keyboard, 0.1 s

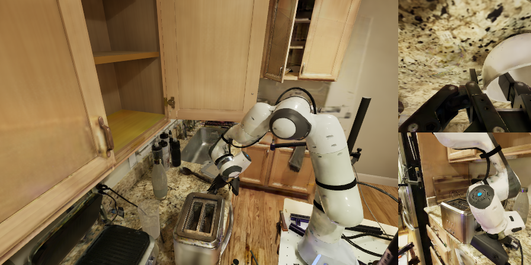R 53 798 858, -55 83 13, -24 -1 -97, 33. Camera 848, 0 43 90, 100 0 0

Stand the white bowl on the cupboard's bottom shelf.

-
